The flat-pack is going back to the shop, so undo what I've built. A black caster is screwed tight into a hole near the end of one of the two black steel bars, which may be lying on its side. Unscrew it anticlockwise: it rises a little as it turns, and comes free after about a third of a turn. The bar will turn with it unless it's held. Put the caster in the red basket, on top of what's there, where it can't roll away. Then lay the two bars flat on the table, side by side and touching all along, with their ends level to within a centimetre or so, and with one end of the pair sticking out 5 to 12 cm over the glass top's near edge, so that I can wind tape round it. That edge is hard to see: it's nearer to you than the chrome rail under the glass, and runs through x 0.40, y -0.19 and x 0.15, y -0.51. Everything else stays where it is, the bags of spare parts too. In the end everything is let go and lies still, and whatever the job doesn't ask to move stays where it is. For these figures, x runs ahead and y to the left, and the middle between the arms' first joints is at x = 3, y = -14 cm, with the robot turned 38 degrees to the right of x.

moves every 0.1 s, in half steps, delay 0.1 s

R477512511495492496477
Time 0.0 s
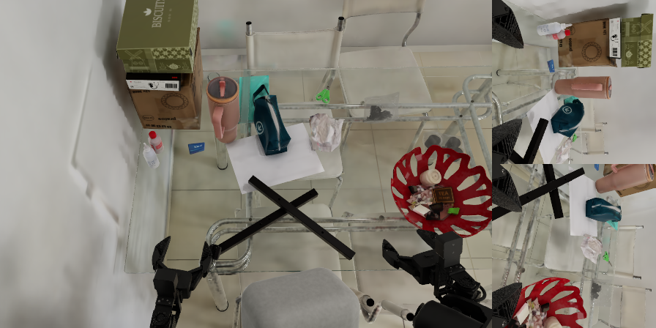C562 R595776339477559577596502528093e586765222 L455778339514529595599501485092e443749191

R454524518492484494477
R418542534487472491481
R398554541484466488492
R384558546482462487500
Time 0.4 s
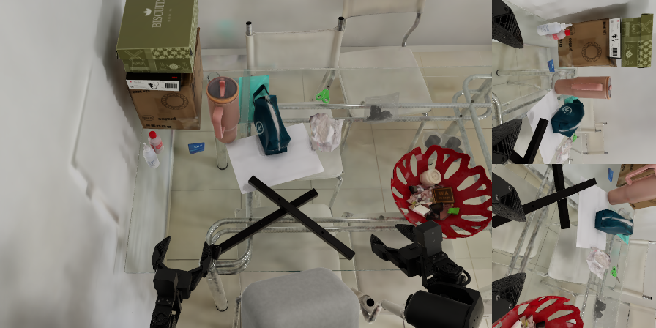C562 R584782343470566569592500540070e592765228 L455778339514529595599501485092e443749191

R386558548481462486500
R385556549482460484500
R386554550483460485500
R394552546482464487500
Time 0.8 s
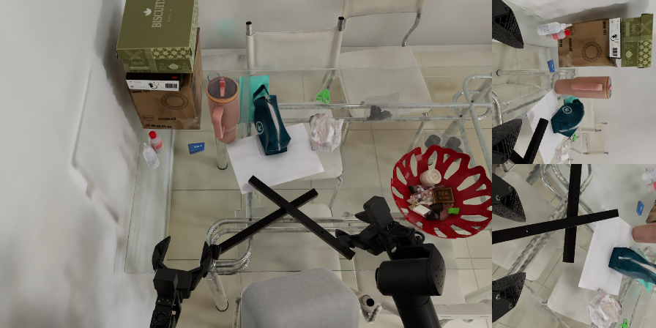C562 R559796354461579548576498566070e601762252 L455778339514529595599501485092e443749191

R404548543482468487500
R431532534490476490500
R451522523493482492500
R476512509495492496500
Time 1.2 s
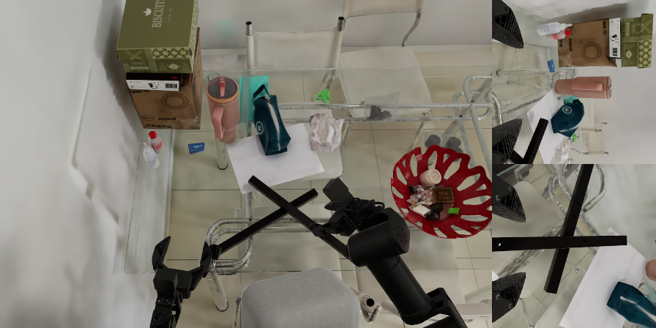C562 R544804360460585533563500578070e600759270 L455778339514529595599501485092e443749191

R489502505
hold
hold
hold
R488520506500500500478
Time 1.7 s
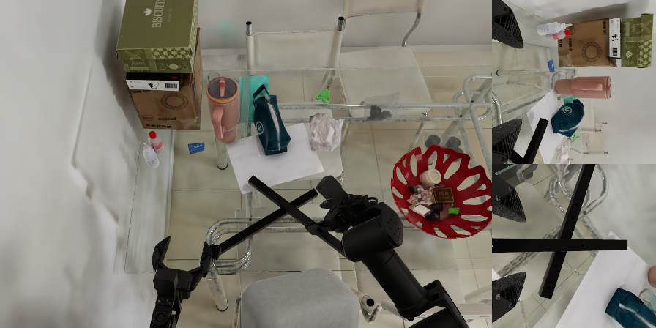C562 R543804361460586532562500578070e598759272 L455778339514529595599501485092e443749191

R478540513500500500478
R472554514500500500483
R473560513500500500493
R477554511
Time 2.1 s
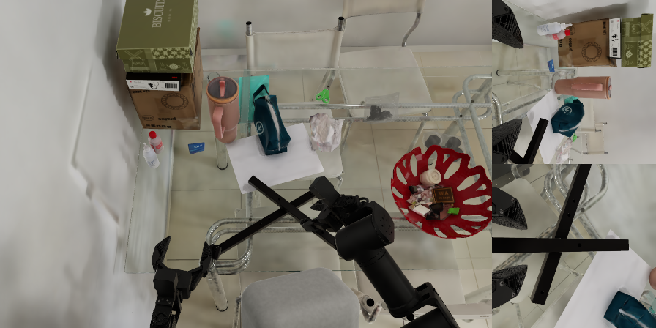C562 R538813365459585533562499579048e594760272 L455778339514529595599501485092e443749191

R483546510
R488532509
R491522506
R495510504498500499460
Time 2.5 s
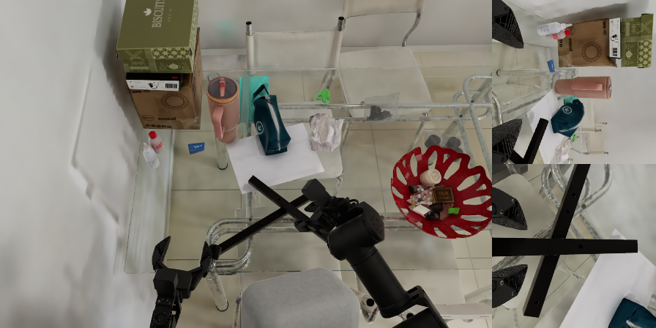C562 R535820366460586532562500578048e590762272 L455778339514529595599501485092e443749191

R497502500500500500460
R499498502500500500461
R500500500500500500475
R500500500500500500475
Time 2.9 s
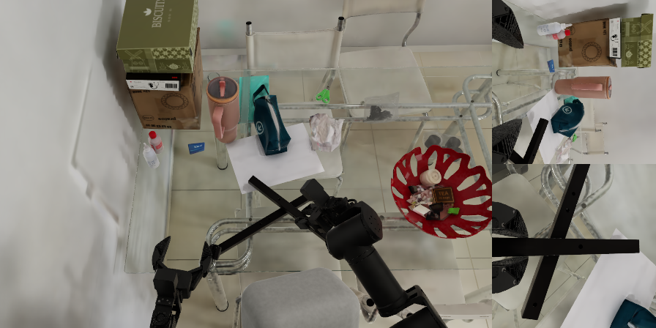C562 R535821366460586532562500578026e589761274 L455778339514529595599501485092e443749191

R500500500500500500475
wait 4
R500486500496492495490
R501472498493486490490
R499466502495468486490
R496468502498452489490
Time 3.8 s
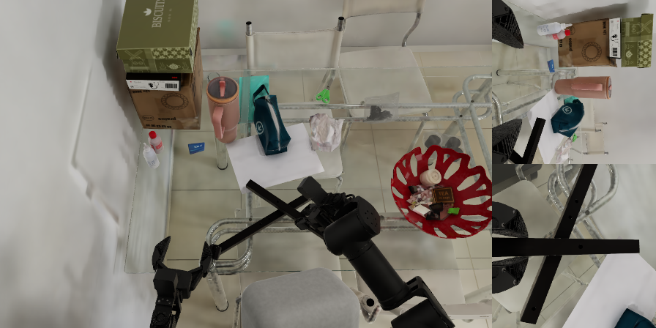C562 R534818365461589525555501583026e591759278 L455778339514529595599501485092e443749191

R495482496499444492490
R495490494501444496490
R494498491502446497490
R494502491502446497490
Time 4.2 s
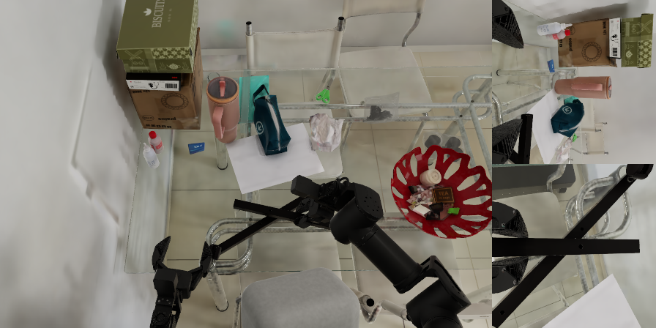C562 R531815362457590506513500599026e598750287 L455778339514529595599501485092e443749191

R493504490500444497490
R494504491500446497490
R495504494501448498490
R489504492500448500490
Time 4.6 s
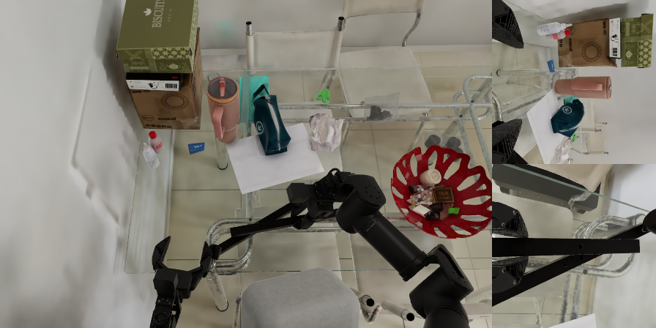C562 R529816359459591489472500596026e598745293 L455778339514529595599501485092e443749191

R484508488500454500490
R479508487500462500490
R464518478500480500490
R452526475
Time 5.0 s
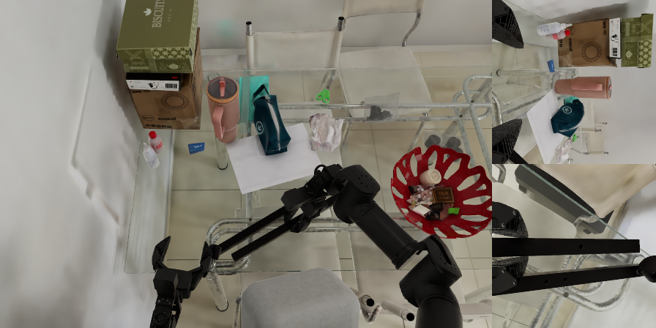C562 R525818356463591478449500586026e593743298 L455778339514529595599501485092e443749191

R450524471
R454518471
R467510484
R475506489
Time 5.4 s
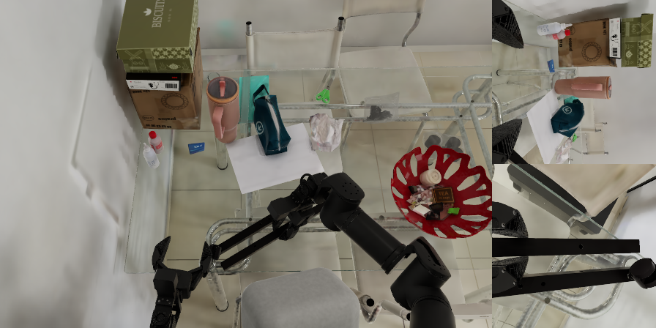C562 R515823351464591478448500585026e589745297 L455778339514529595599501485092e443749191

R486504495
R493500500
hold
hold
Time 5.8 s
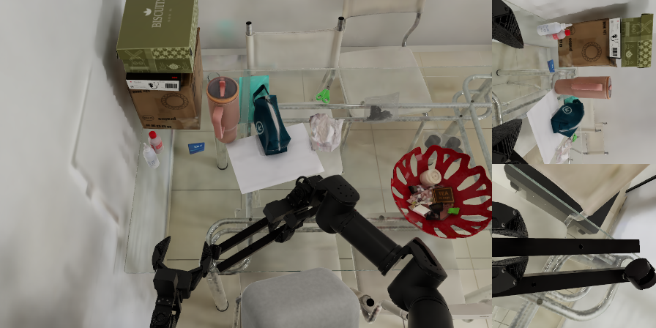C562 R514823350464591478448500585026e587746297 L455778339514529595599501485092e443749191

hold
R497506508
R497512515
R499512512
R501510508
R500506503501500498514
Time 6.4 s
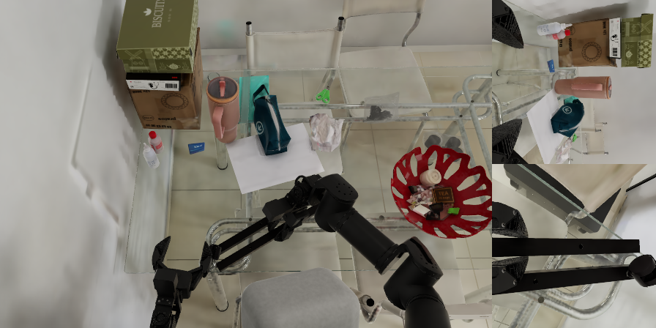C562 R514826352464590478448500585026e585746298 L455778339514529595599501485092e443749191

R500500503501500498506
hold
hold
hold
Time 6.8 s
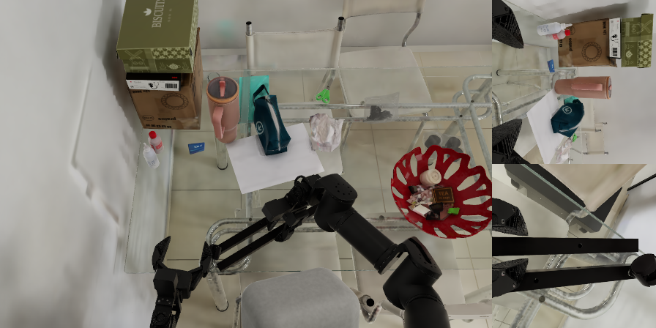C562 R513826352464591478448500585031e585746298 L455778339514529595599501485092e442751194

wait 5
R500486500 L525512513492504501500
R500472500 L549524528482508504500
R500452503500500500540 L583526549474516505500e453570615
R502436504500500503540 L607532561465520507500e461588668
R532430491500502503535 L616534565462528512500
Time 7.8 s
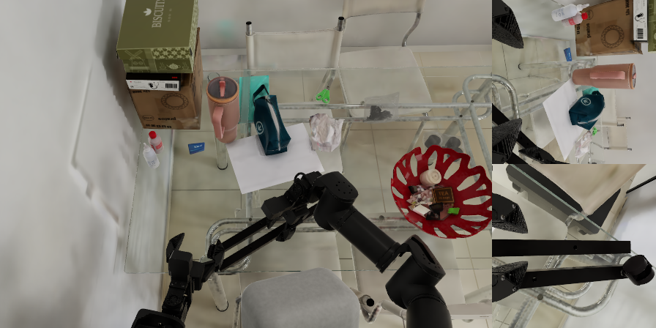C562 R513819351465591478447501585048e588745297 L466787343518547586598500479092e439758207

R565432476502504501517 L618532566461532513500
R591452460500512500506 L607538561461534516500
R599468453500518500500e610484442 L600536553463536517500
R605476448500520500500e613474434 L582546540462538522500
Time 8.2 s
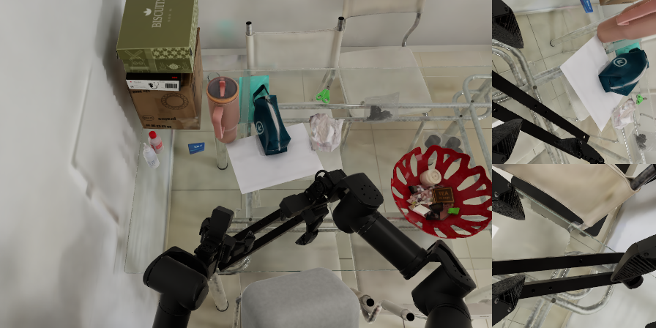C562 R529806345462591481455500589075e605743289 L491797354531572562590500456092e439767254

R608474450501518498500 L572562530453544530500e439392738
R594478453501518498500 L561566528452550539500e468364747
R587480459501518498500 L547566527452552545500e506346732
R560486469498512499500 L520558527464546546500e540354678
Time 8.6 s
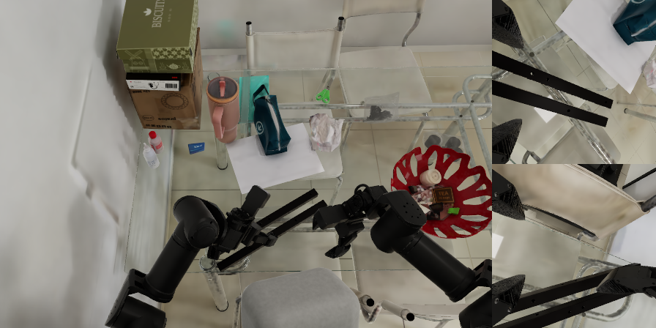C562 R549801336461591487466499594075e623737277 L507809356531591528572497431092e437752287

R544490480498508499500 L517548515476542539500
R518494489 L517536500484534528500
R508500496 L508524499492524521500
L499512502496512512500
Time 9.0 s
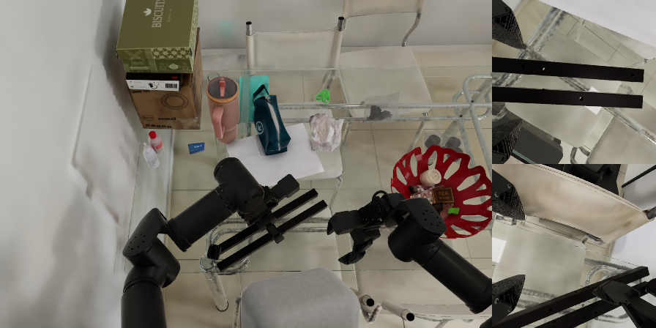C562 R555800334462592488470500595075e628734272 L510816357516598509554499416092e445733308

L499504502e505478514
L498502503e495486506
L494500505
L496500502
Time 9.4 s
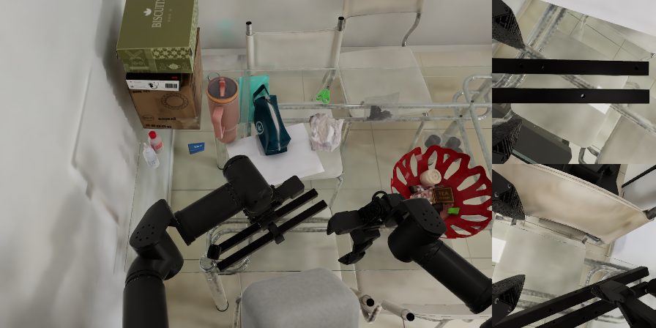C562 R555800334462591488470500595075e628734272 L511816357515598508552499415092e448729311

hold
hold
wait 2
L497520500
L497538500
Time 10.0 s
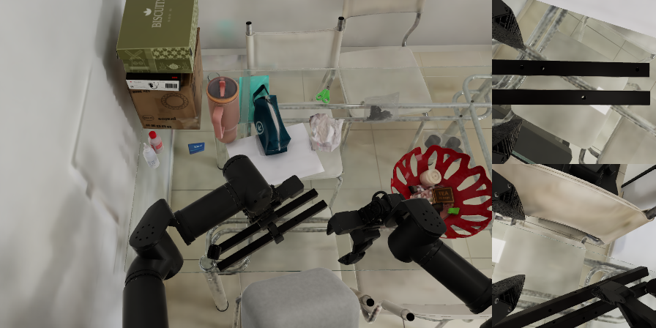C562 R555800334461591488470500595075e628734272 L511817358515598509552500415092e448729310

L494546498
L496544495
L501534496e502494504
L501524496e501488506
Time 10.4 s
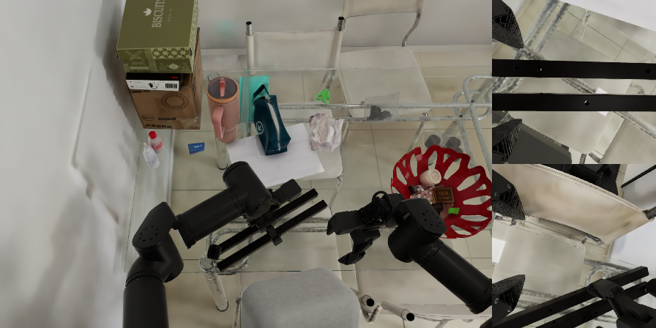C562 R555800334461591488470500595075e628734272 L510825357515598509552499415092e448730310

L494510505503500502460
L498502506502500501460
L502502501500500500460
L500500503500500500464
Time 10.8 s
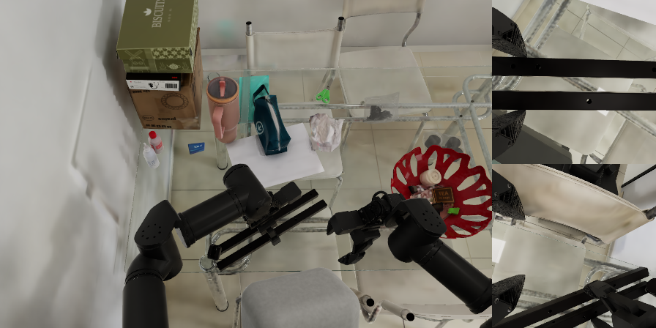C562 R555800334461591488470500595075e628734272 L510827358515598509553500415057e448729310

L503500500500500500479
L503500500500500500486
L503500500500500500486
L501500498500500500486
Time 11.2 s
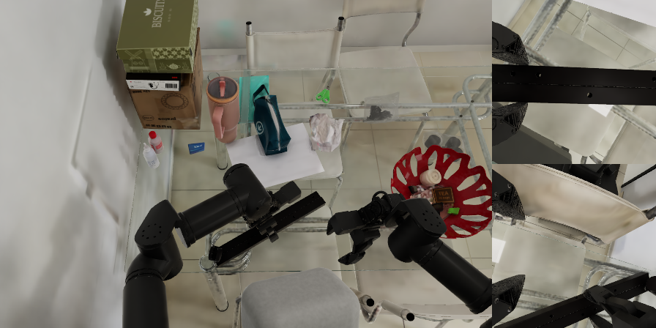C562 R555800334461591488470500595075e628734272 L510827358514599509553500415051e448730310

L494488501500494500490
L485476504500486500490
L464480516501466498490
L449488525502448497490
L440496521498440496490e462526477
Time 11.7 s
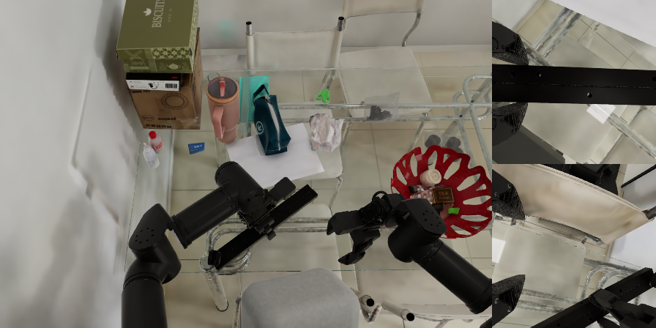C562 R555800334461591488470500595075e628734272 L503824360511599513570502428051e444733308

L443498517498440496490e461522479
L443496520500440500490
L449498512500440500490
L462500504500440497490
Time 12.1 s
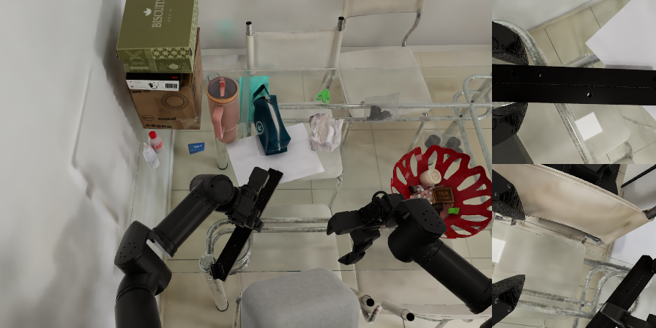C562 R555800334461591488470500595075e628734272 L493824362506599516591501459051e439739303

L470498503501440496490
L480496500502442497490
L487496501501442498490
L498496499500442497490
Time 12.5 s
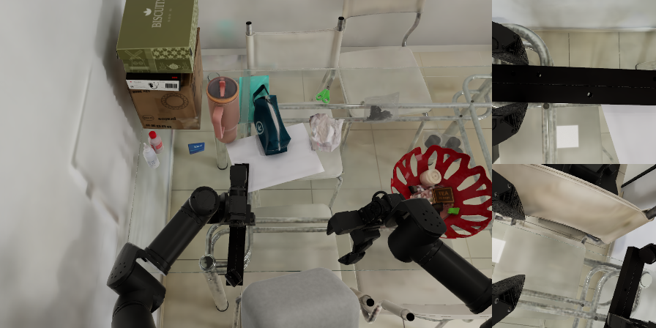C562 R555800334461591488470500595075e628734272 L485825362497598517600502507051e435748294

L506494499500442497490
R493500500 L509494494502444497490e508524476
R484500501 L510494493502444497490e508520479
R473500503 L509494487501444498490
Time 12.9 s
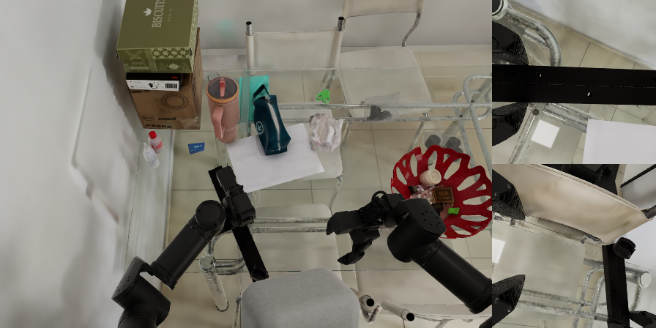C562 R554800334461591488470500595075e628734272 L486825362492599515590501544051e437752289

R466498502500500503500 L511496485501444498490
R458498504 L511494485502452501490
R455500504 L508492489502458504490e493464540
R455500504 L510490490502464504490
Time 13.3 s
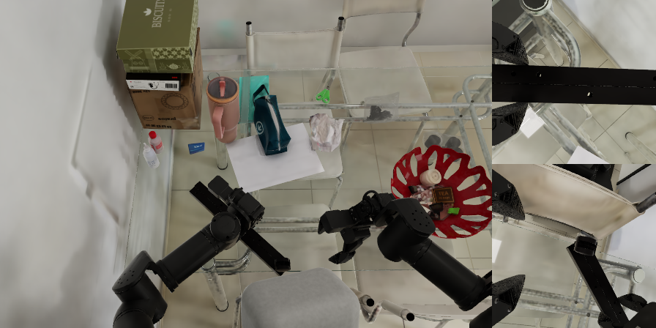C562 R546801335460591488471500596075e624738275 L488825357487599509562501579050e436750291

R460500503 L512490494503470502490
R468500504 L512496494503476500490
R473500503499500502500 L514498495503480500490
R483500503 L508506499502490501490e510486517
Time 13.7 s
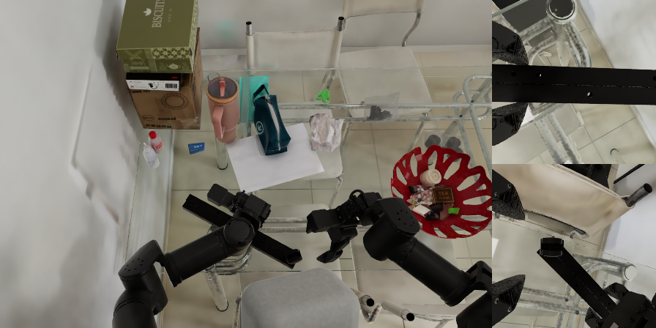C562 R539801335459591488471500596075e620740278 L489825355485599508547500588050e437747295

R489500502 L505512504e504484518
R494500501 L498506509
L497500508
hold
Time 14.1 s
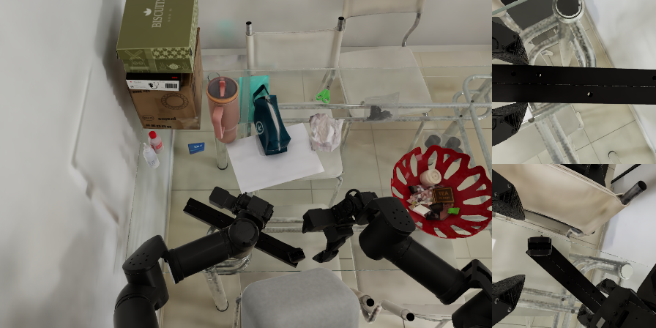C562 R537801336459590487471500596075e618741279 L490827355484598508545500589050e439746297

hold
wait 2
R490520497500500500485 L499500502500500497514
R479540495500498500485 L499500502498500493500
R472556487500498500488 L500500500490500483500
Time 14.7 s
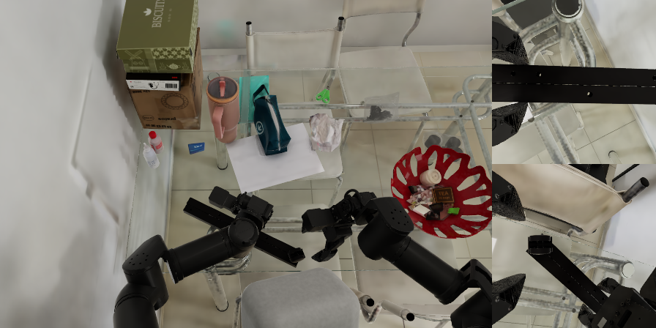C562 R536803336459590488471500596068e617742280 L490827356485599508545500590055e438745297

R473562485498498499495 L505500496486500472495e460480503
R476554485 L500496500485498469492e453476503
R478544489 L495492504485500469493
R486532492 L498496503489500475477
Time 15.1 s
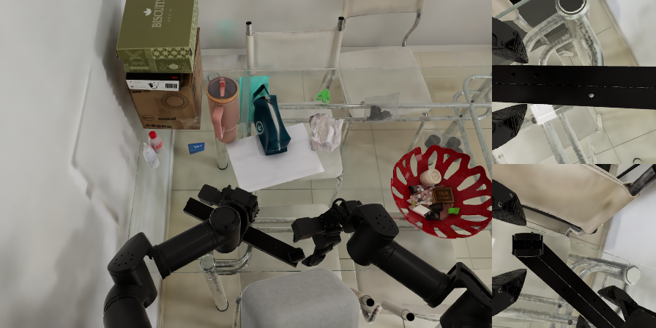C562 R531813334460591487470500595060e613746279 L491827355504600498545500589056e432743297

R490524493 L495498504493498485479
R495512496499500502460 L500500500496498492480
R497506498499500502460 L501500498498500496480
R498502499500500500460 L501500496498500499480
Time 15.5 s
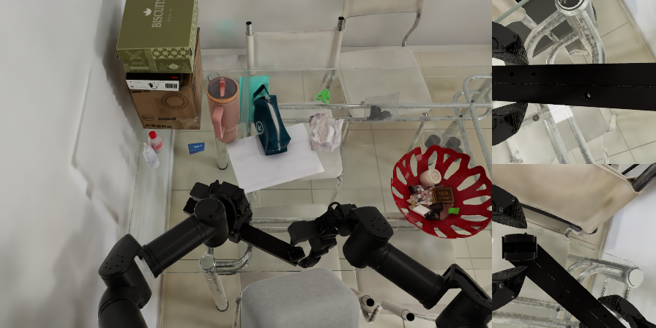C562 R529817334460591487470500595037e612747279 L491827356514599494545500590050e428742296

R498500499500500500464
R497500498502500501464
R497500498502500501464
hold
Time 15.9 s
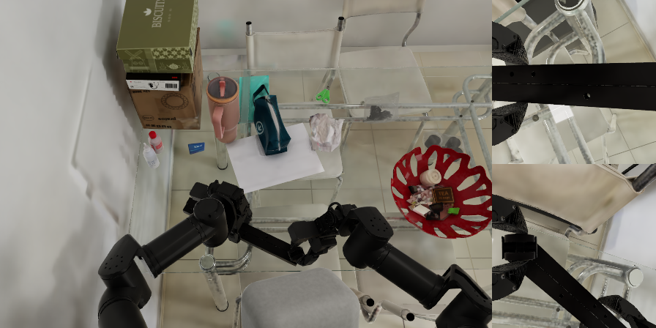C562 R529817334459590487470500595037e612747279 L490827356514599493544500590050e428742296

hold
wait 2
R500500500501490496490
R502500501502478491490
R500500503505462486490
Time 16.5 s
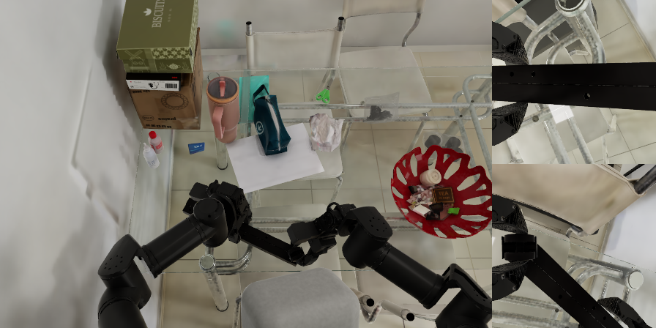C562 R529817333463592485463500593037e610746281 L490827355514599493544500590050e428742296

R501500506509452484490
R500500507510448483490
R500500507512448484490
R500498510513448485490
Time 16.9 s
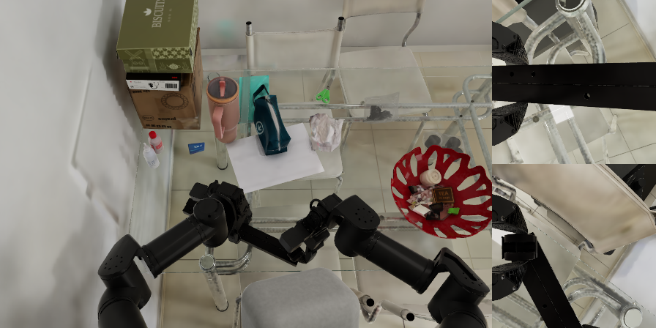C562 R529818334477596482436499576037e607743288 L490827355514599493544500590050e428742296

R500498510515448486490
R500498510518450486490
R499498512519450487490
R497496510522450491490
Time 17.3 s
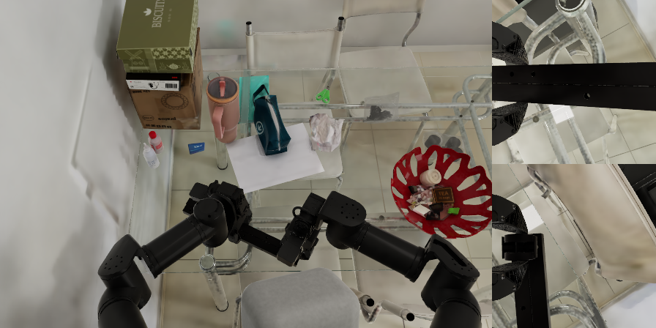C562 R529818335494599488410500543037e603739295 L490827355514599493544500590050e428742296

R497496510523450492490
R496496509525450493490e503474520
R496494509525450496490e507472518
R494492508523448499490
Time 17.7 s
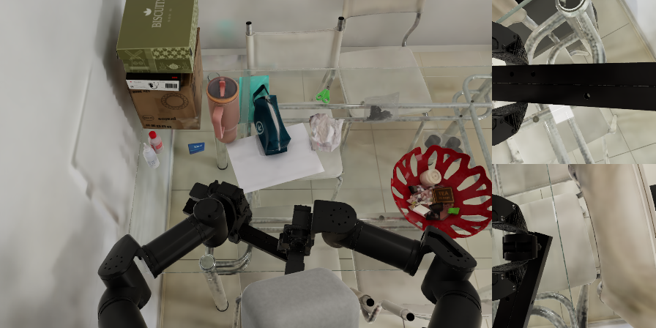C562 R528818336500600502401500512037e602736298 L490827355514599493544500590050e428742296

R495494506520448500490
R492494507519448501490
R494494505518448503490
R494494505518450506490
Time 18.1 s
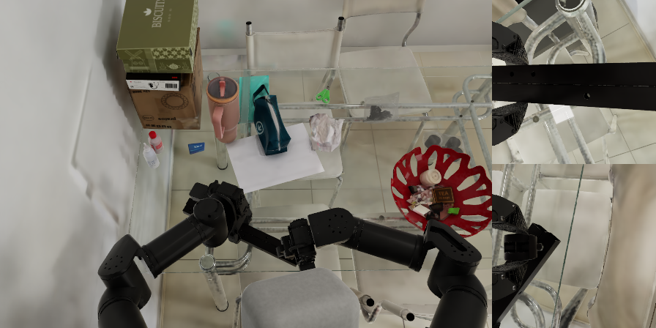C562 R526817337494598517405500469037e605731300 L490827355514599493544500590050e428742296

R493496502517450507490
R493494500509446504490
R494494498503444500490
R494494501501446498490
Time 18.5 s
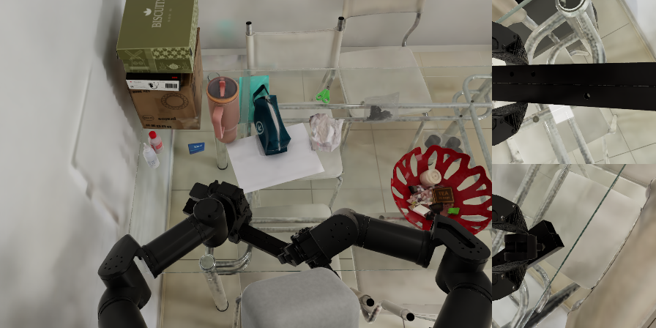C562 R525817336483597519425500434037e606726302 L490827355514599493544500590050e428742296

R495494504500446500490
R496488502500450500490e489480515
R496482502503456500490e493480512
R494460505504476501490
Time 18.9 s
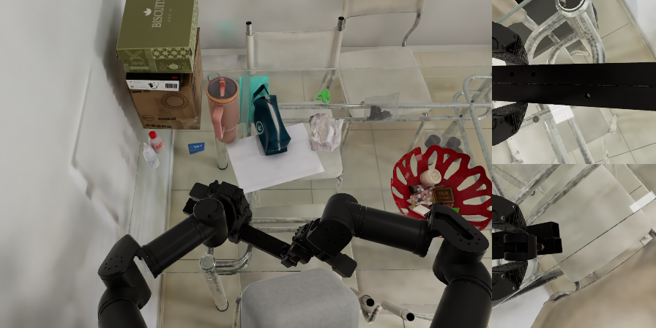C562 R524816334477597511453499412037e604722306 L490827355514599493544500590050e428742296

R498442506503494500490
R498450509
R501464513
R502482507
